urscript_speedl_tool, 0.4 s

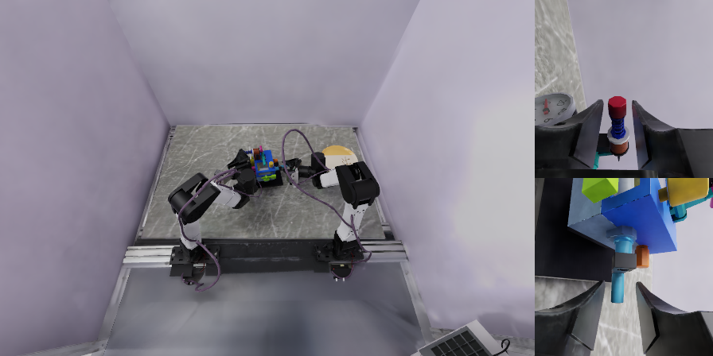R 97 855 601, -92 26 28, -9 -87 49, 40. L -110 749 590, -48 -1 88, 3 -100 1, 38. Camera 937, 1 85 53, 100 -2 0

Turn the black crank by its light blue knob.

speedl(in_tool([0.001, 0.001, 0.001, 0.00, 0.00, 0.00]), a=5) # right
rq_move(255) # right
speedl(in_tool([0.000, 0.000, 0.000, 0.00, 0.00, 0.00]), a=5) # left
rq_move(142) # left
